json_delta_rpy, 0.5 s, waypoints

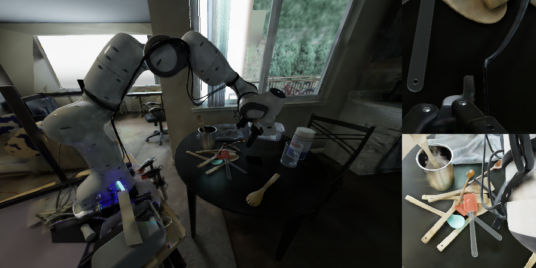R 671 -260 180, 21 34 -92, 94 18 28, 59. Camera 11 -574 592, 58 67 -45, 75 -66 -3

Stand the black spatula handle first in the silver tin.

{"arm": {"position": {"x": 10.6, "y": -45.1, "z": -13.6}, "rotation": {"roll": -6.5, "pitch": -2.8, "yaw": 2.4}, "grip": 0.69}}
